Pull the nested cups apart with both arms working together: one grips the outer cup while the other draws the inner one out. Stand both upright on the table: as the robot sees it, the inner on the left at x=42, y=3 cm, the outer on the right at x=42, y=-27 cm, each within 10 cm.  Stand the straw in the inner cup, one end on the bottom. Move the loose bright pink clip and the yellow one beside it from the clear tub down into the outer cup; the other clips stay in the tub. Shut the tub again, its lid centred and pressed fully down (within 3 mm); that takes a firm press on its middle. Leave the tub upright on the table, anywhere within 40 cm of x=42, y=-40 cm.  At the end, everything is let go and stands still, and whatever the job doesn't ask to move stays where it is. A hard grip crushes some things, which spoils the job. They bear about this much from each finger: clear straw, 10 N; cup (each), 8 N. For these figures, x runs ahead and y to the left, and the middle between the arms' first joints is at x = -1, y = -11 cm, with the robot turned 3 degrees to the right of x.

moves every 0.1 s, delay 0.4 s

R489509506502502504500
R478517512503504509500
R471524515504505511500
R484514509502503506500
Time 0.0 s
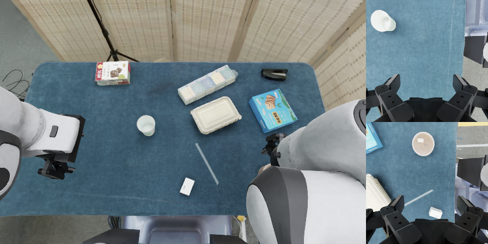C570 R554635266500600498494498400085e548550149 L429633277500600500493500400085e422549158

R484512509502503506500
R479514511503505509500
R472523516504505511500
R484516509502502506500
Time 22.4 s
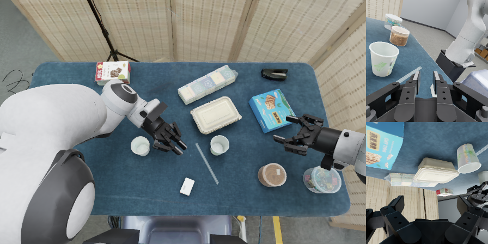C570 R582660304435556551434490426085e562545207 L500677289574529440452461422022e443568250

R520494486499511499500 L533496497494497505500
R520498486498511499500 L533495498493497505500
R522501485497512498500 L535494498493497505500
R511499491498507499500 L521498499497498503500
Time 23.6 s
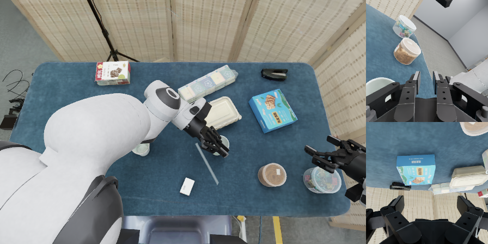C570 R606657291466564569407490464085e563542185 L538672285575528441470434431022e454569247

R515512481498513498500 L531500499492496506500
R513512482498512498500 L526499500493497505500
R510513481499511498500 L530501498494497505500
R512516478498513498500 L532501499493496505500
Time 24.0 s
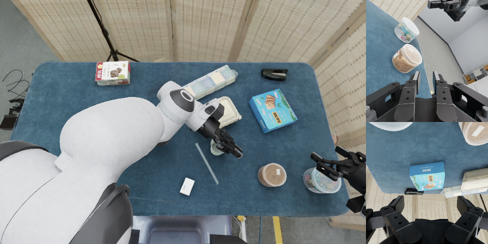C570 R613660284478566572403491479085e562542180 L549671284576528441478426436022e458570246

R509516479498511498500 L528502499494497504500
R507518480498510498500 L528504498494497505500
R510520480498513498500 L529504499492496506500
R507522478498512498500 L529504498494497505500
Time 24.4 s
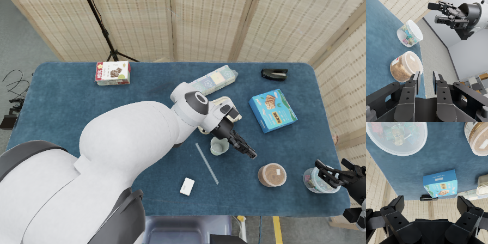C570 R618664278491569572400492494085e562542179 L560671283576528442486419443022e461573246

R504522480498510498500 L529506498494497504500
R506523478498511498500 L526506500493497505500
R505526476497512498500 L527507500493497505500
R502526478498512498500 L530508498494497505500
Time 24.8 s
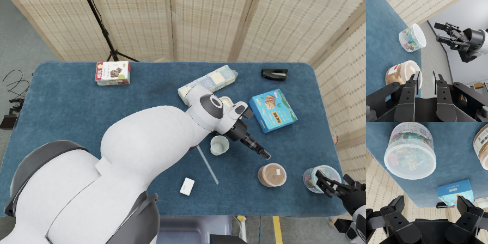C570 R622673267507571570401495515085e563542182 L573673282577528443497412452022e467578247

R502526478498512498500 L530509498494497505500
R501528477498511498500 L528510498494497505500
R501517487499506499500 L530512499493496505500
R500504497 L530512499493496505500
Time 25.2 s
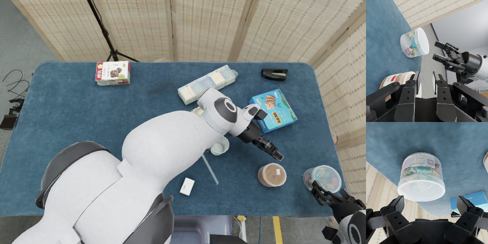C570 R624682259518573566404497529085e564542189 L583675282577528443504408460022e471583247

R500497501 L528511498494497505500
R498499499 L515506500496499503500
R498501499 L511504500497499502500
R498501499 L510506500497499502500
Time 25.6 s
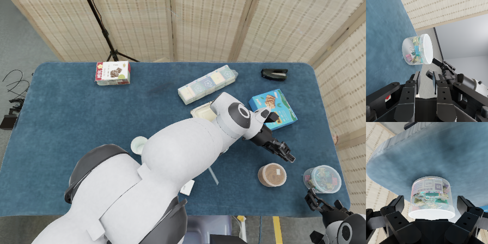C570 R625692251529574561409500542085e566544198 L595679281578529444513406469022e477591248

L514507498497499502500
L513507498498499502500
L509504499498499502500
L507503500
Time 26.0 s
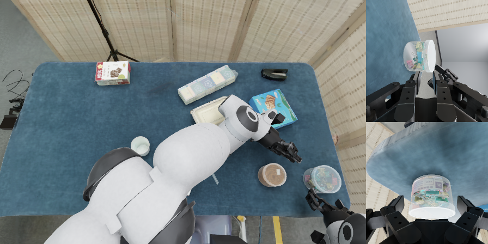C570 R625691251529574561409500542085e566544198 L603683280578529445519404477022e481598247

L507504499499500502500
L507504499498500502500
L507503499
L505502499
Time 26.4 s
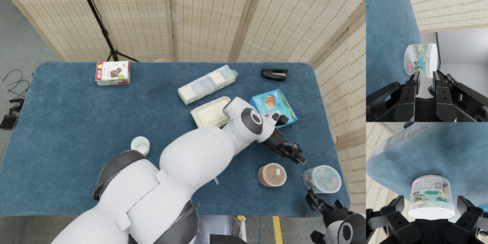C570 R625691251528574561409500542085e566544198 L607685280579529445522404481022e483603247

L503501499
hold
hold
hold
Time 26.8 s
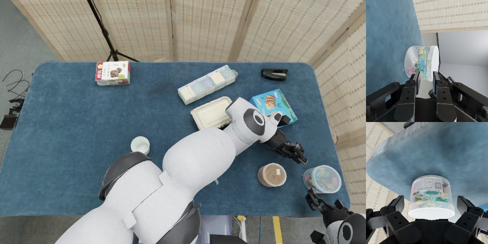C570 R625691251528574561409500542085e566544198 L610686280578529445523404483022e484606247

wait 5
R503509508
R505519516
R507523520
R506518518
R508504514
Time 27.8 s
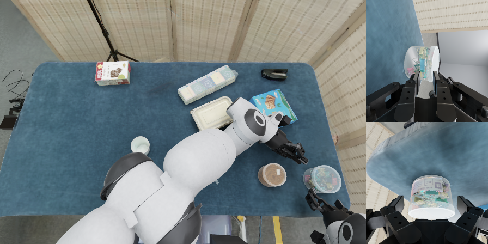C570 R625691251528574561409500542085e566544200 L610687280578529445523404483022e484607247

R508500511
R504501507500501500491
R501502503500500500491
R500502500499500500493
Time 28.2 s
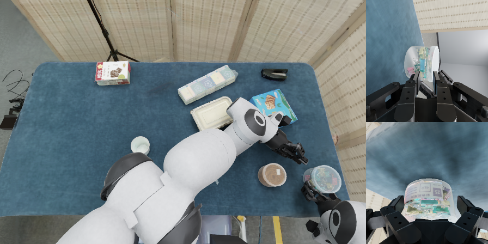C570 R627698258528574561409500542085e568548214 L610687280578529445523404483022e484607247

R499502499499500500494
R499502499499500500494
R499502499499500500494
R499502499
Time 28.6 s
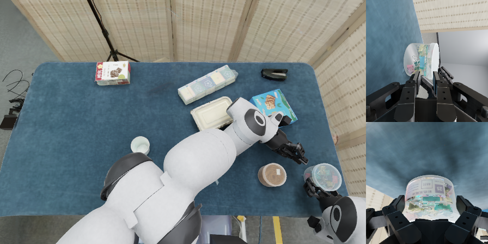C570 R629698261528574561410499543081e568549215 L610687280578529445523404483022e484607247

R499502499
R500502499
R500502499
R499505499 L506502496
R499507499 L510504493
R500508499 L513505493
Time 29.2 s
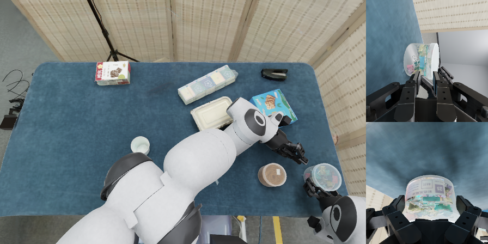C570 R628698261528574561410500543081e568549215 L610687280578529445523404483022e484607247

R499507499 L508503497
R499508499 L505501499
R499509499 L504501499
R499510499 L507502497
R499511499 L507503497
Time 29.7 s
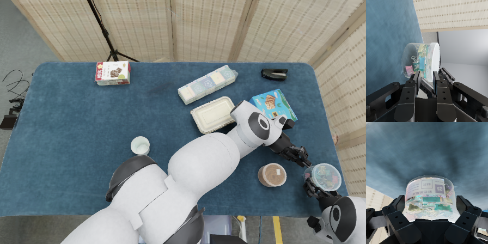C570 R629698261529574561410500543081e568549216 L614688277578529444524404483022e486610246

R499512499 L507502497
R499513499 L506502498
R499513499 L504501499
R499513499
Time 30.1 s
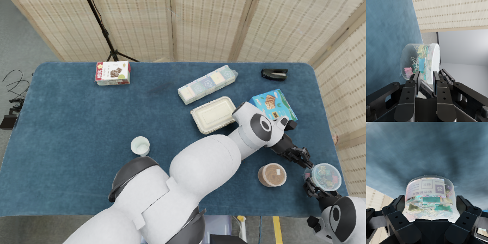C570 R629698261529574561410500543081e568549216 L615689276578529444523404483022e487611245

R499513499
R499512499
R499512499
R499512499
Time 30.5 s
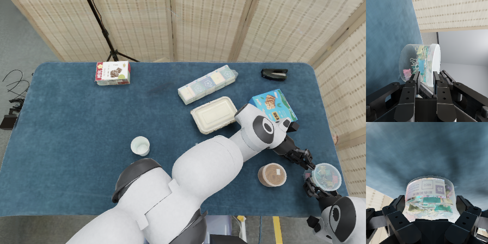C570 R629699261529573561410500543081e568549216 L618689275578529444523404483022e488613244

R499512499
R499512499
R499512499
R499512499
R499512499
R499511499
R499511499
R498511499
R498511499
R498511499
R498511499
R498511499 L504500498
R498511499 L509500497
R498511499 L513501496
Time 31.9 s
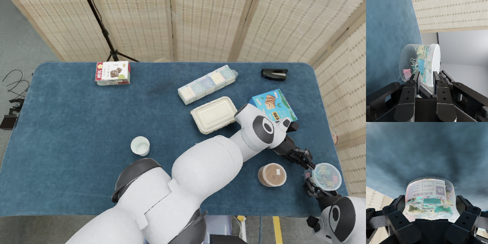C570 R629699261529573561410500543081e568549217 L618689275578529445523404483022e488613244

R498511499 L513502496
R498511499 L507501498
R498510499 L503500500
R498510499
R497510499 L502497499
R497510499 L502494499
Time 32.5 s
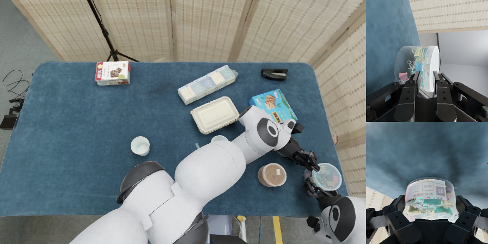C570 R629699261529573561410500543080e568549217 L622689273578529445524404483022e489616243

R497510499 L502494499
R497510499 L501494498
R497510499 L501496498
R497510499 L501495498
R497509499 L502494498
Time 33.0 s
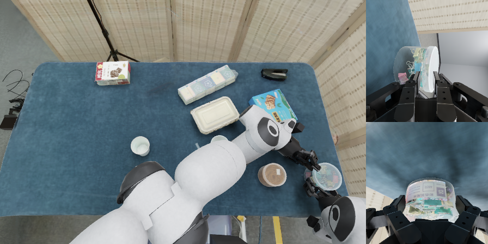C570 R629699261529573561410500543080e568550217 L622688274578530445524404482022e489616243

R497509499 L502494498
R497509499 L502493498
R497510499 L502493498
R497509499 L502492498
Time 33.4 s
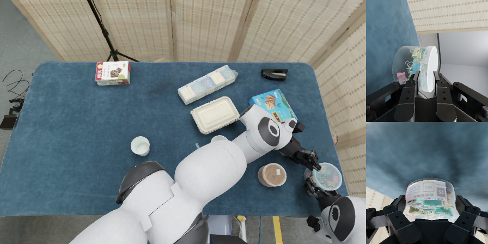C570 R629699261529573561410500543079e568550217 L622688274578530445524405482022e489615243

R497510499 L502491498
R497510499 L502490498
R497510499 L502489498
R497510499 L502489498
R497510499 L502490498
R497510499 L502490498
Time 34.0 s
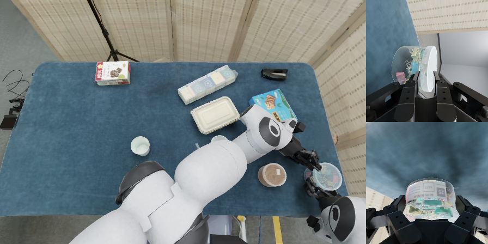C570 R629699261529573561410500543079e568550217 L622688274578530445524405482022e489614243

R497510499 L502490498
R497510499 L502491498
R497510499 L502492498
R497510499 L501494499
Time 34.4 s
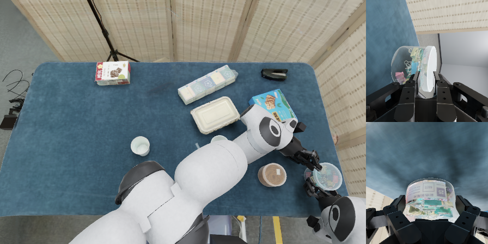C570 R629699261529573561410500543079e568550217 L622687274578531446525405482022e489614243

R496510500 L501496500
R496510500 L501497500
R496510500
R496510500
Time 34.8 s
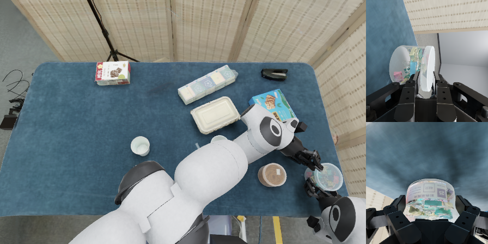C570 R629699261530573561410500543079e568549217 L622686273578530445524405482022e489613243

R496509500 L500503500
R496509500 L499505500
R496508499 L499505500
R496507499 L499505500
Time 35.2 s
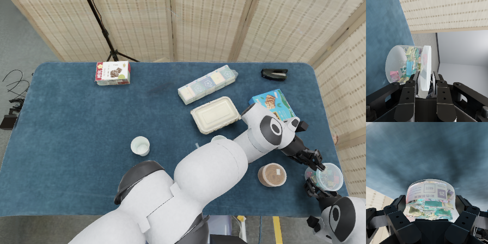C570 R629699261530573561410500543079e568550217 L622684273578529444523404483022e489613243

R496507499 L498506502
R496507499 L499505502
R496507499 L499503501
R496507499 L499503501
